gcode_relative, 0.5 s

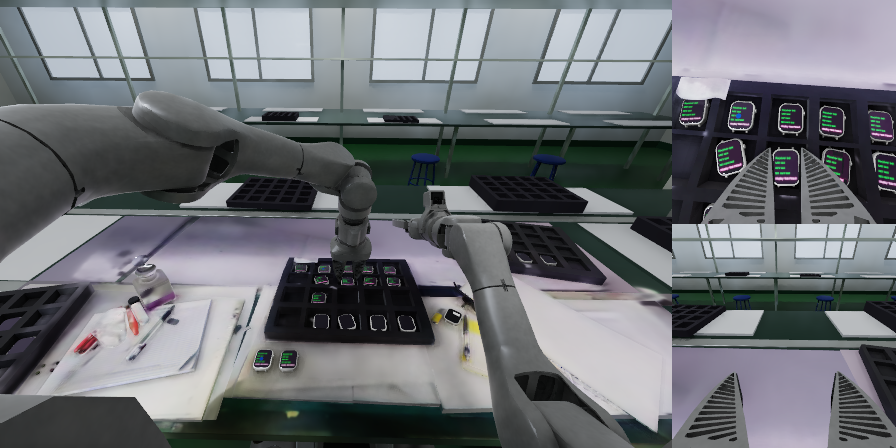R 515 -228 118, 90 -1 -43, 0 -100 1, 119. L 363 -11 24, 26 2 -97, 6 -100 -1, 34. Base. Camera -240 24 553, 86 0 -51, 0 -100 1

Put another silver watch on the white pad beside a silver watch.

T2 G91 G1 X3.1 Y0.0 Z6.8 A-0.1 B0.2 C0.0 S29.2
